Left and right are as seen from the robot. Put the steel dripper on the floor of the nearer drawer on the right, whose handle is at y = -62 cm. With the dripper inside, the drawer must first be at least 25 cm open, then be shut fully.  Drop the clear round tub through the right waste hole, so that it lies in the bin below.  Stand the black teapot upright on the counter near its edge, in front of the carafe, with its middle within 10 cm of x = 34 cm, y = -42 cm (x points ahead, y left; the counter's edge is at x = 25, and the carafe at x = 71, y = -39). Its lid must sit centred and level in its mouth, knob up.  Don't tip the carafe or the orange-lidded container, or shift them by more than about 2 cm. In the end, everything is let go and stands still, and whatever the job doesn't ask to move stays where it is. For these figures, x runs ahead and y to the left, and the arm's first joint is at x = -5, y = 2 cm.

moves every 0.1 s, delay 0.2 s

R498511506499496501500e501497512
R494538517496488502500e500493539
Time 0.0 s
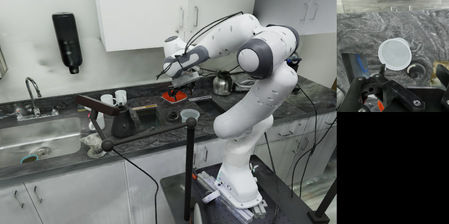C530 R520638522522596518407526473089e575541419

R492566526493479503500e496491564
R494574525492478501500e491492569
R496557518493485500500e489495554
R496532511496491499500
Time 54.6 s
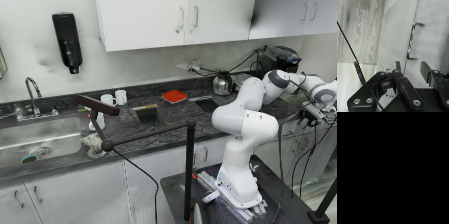C530 R716706552472592528458462582039e625612501

R480526503527509511495
R481526504527509510500
R482522508523507508500
R482520510519506506500
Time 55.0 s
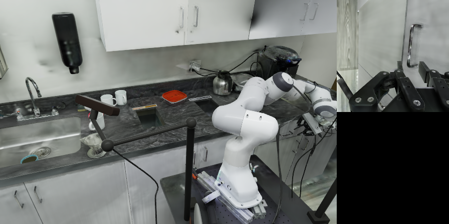C530 R713716552466580549470441575034e628614499

R482516515513503503500
R482515518509502502500
R483514519505501500500
R485514518503500499500
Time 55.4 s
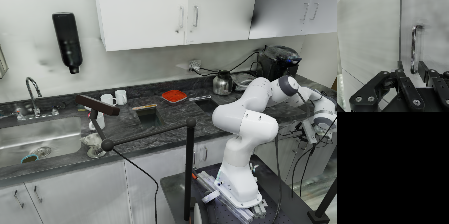C530 R709721555465570562478429567034e630616497

R488513514
R490511511
R493509507
R494507504
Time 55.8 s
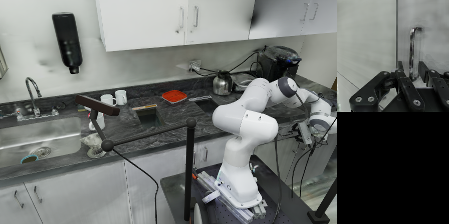C530 R707723558465569563478428566034e629617498

R495506503
R495505503
R495505503502500499467
R495505502502500499467
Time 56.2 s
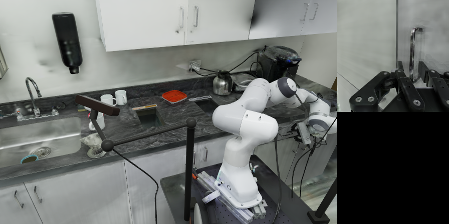C530 R707724559465569563478428566034e629617498

R496504501501500499471
R497502500500500500480
R498501498500500500489
R498501497499500500492
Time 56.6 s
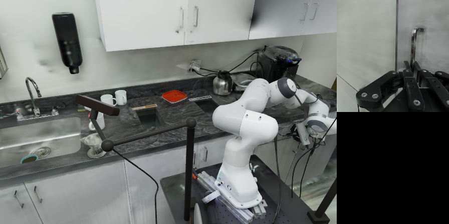C530 R706725560465568564477427565009e629617498

R498501497499500500492
R498501497499500500492
R498501497
R498501497
R498501497
R498501497
R499501494
R500501491498500500492
R503501483496500499492
R506501474495500499492
R510502462493500498492
R513502452491500497492
R516502444489499497492
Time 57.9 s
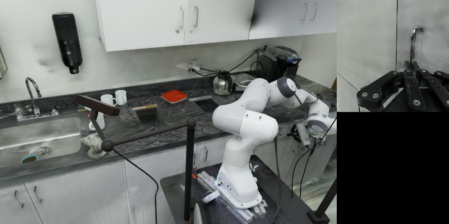C530 R707725557467570564477429566009e629617498

R517502440488499497492
R516502444488499498492
R514502450489499498492
R510501461492498499492
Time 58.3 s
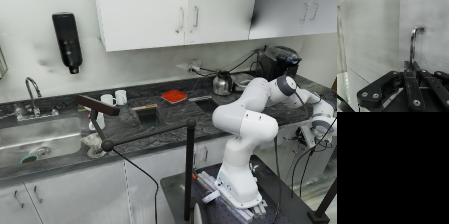C530 R711725545469575558475434571009e629615498

R507501470493498499492
R504501479495498500492
R502501485496498501492
R501501488496498501492
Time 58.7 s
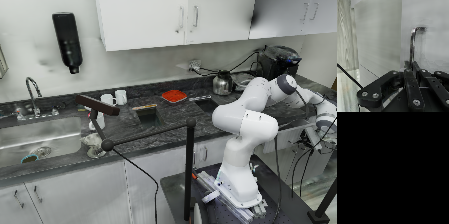C530 R714725538471578555474438574009e629615498

R501501488496498501492
R501501488496498501518
R501501488496498501518
R500501489497498501518
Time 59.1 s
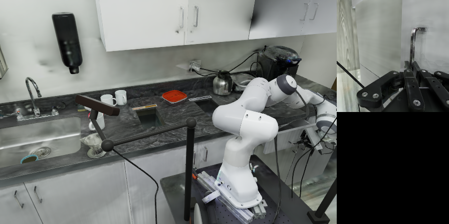C530 R714725537471579554474439575014e629614498

R501499495499499501508
R501498500
R501498501
R501498502
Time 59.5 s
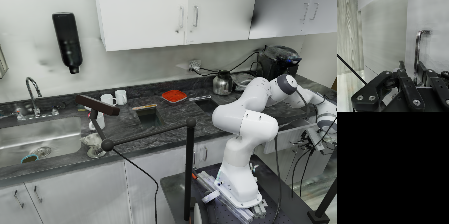C530 R714726535470580551473441576028e630614497

R501498502
R501498502
R501499502
R500499503
R501496501
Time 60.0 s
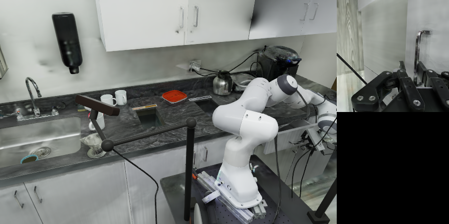C530 R714725534469580551473441576028e630614497

R502492499
R502484497500496499500
R503475495500493499500
R501467498500487498493
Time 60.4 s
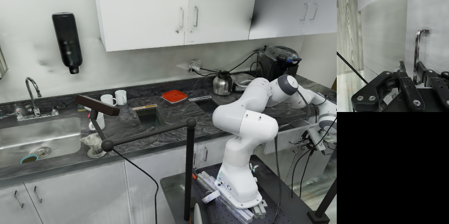C530 R715724534469580551472441576028e631614496

R499462502500481497493
R496459508501477496491
R494460512501475495495
R493461514501473495491
